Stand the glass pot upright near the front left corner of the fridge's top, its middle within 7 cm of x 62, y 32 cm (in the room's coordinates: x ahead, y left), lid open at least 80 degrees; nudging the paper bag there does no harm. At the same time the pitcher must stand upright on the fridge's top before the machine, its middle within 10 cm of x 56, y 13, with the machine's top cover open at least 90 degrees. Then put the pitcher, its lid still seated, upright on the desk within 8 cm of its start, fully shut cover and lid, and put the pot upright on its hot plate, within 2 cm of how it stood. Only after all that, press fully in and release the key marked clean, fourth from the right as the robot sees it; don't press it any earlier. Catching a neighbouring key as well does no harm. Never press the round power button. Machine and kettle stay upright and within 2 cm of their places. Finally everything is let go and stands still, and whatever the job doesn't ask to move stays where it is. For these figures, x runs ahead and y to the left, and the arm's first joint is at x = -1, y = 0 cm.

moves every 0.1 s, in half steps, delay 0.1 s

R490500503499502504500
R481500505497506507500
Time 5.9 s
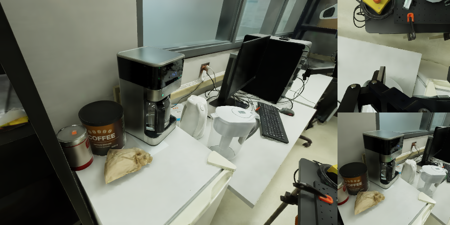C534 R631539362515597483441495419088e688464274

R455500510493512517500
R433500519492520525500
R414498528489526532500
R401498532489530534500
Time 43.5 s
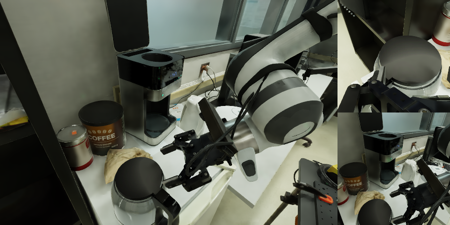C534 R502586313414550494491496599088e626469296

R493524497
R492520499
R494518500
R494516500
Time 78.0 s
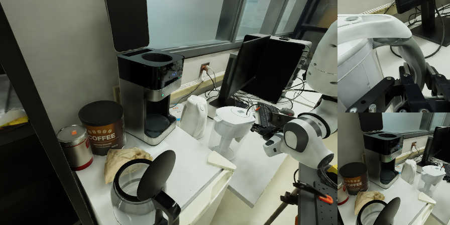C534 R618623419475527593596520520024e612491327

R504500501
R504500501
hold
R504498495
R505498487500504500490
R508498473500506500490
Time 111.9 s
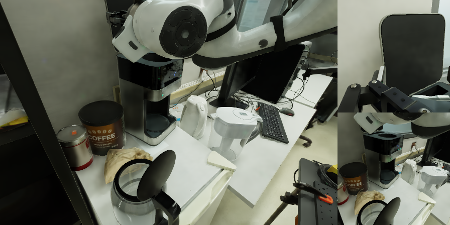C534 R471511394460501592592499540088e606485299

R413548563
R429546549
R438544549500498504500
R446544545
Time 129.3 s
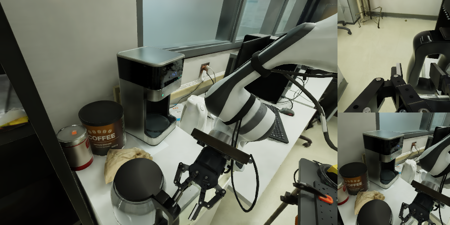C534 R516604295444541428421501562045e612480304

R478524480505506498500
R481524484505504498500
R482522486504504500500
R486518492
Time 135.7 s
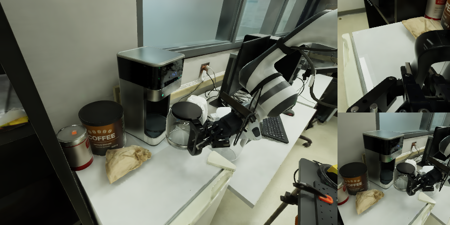C534 R532600350416544469466500594020e625473312

R493462528499510504490
R494462521499508504490
R492462514499504504490
R492462510
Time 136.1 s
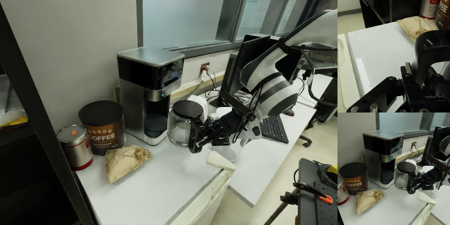C534 R533599353415544472469500595020e625473313

R490462509
R491462507
R491462507
R491464507
R493472506
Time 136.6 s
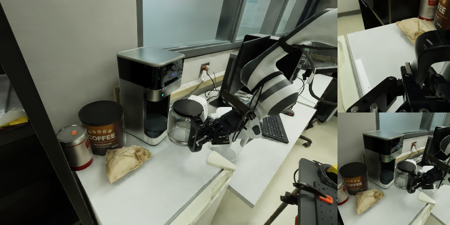C534 R532597354414543472470500595020e626472312

R497482503
R501496498
R502506494
R503510493
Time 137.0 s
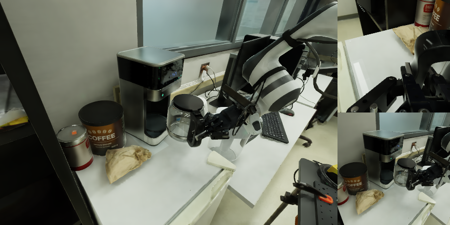C534 R531594355413542473471500596020e628471312

R502510494
R503508497
R503506499
R502506501
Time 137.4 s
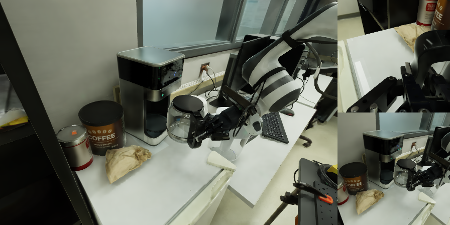C534 R532594354414542472470500595020e628471312

R499504502
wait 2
R497506503
R493510506
R486516509
R477520515
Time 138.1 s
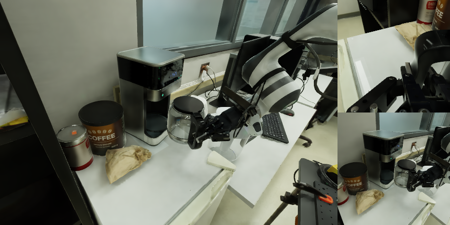C534 R532596354414543472470501595020e627472312

R469516520
R461512523
R455506527
R452502529
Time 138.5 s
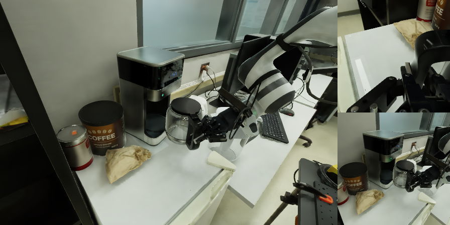C534 R530598355415544472469500595020e625474313

R452500529
R452500529
R455502534
R454506536
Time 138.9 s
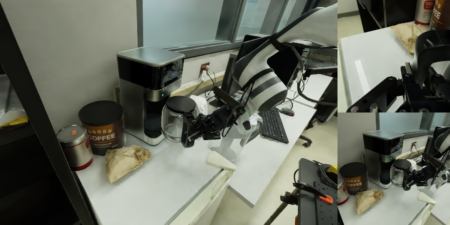C534 R525597358414543472469500595020e622475314

R455506534
R453508531
R448506533
R443506536
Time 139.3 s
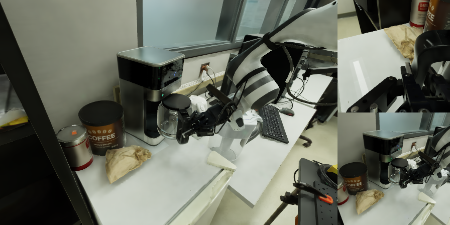C534 R521597361414543472469500595020e619478315

R437508540
R433508540
R429510545
R429510545
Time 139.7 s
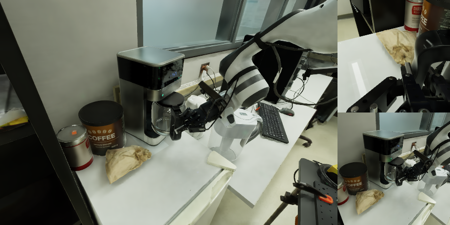C534 R512596367414542472469500595020e615482317

R440512537
R446512533
R453512527
R458512524
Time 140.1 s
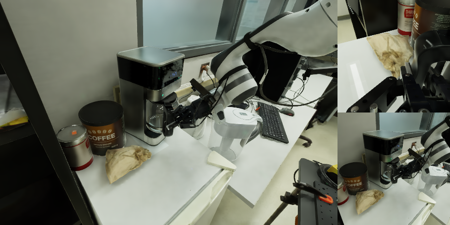C534 R506597371414542472470501595020e612486319

R462510520
R467512517
R470512516
R471512514
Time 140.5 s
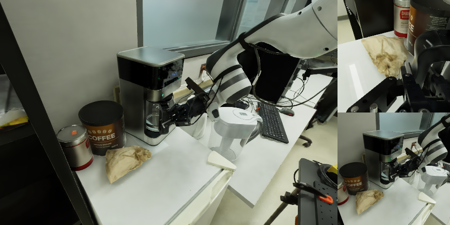C534 R502597373414542472470500595020e610489320

R471512514
R477512510
R479514509
R483516506
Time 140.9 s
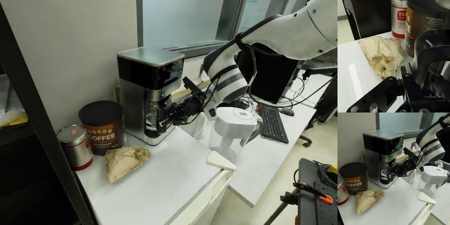C534 R500597375414542472470500595020e609490321

R485514505
R486512503
R488512502
R488512502
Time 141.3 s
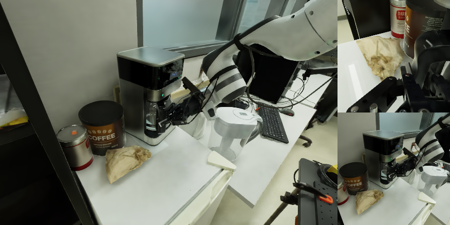C534 R499597375414542472470500595020e608491321

R491510501
R493510502
R496510500
R497510501
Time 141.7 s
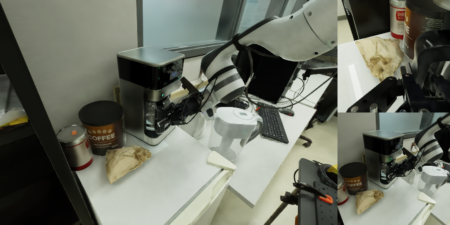C534 R498598376414542472469500595020e608492321

R500510500
R502510501
R502510501
R502510501
R502510501
R502510501
R502510501
R502510501
R502510501501500498514
R502510501501500498512
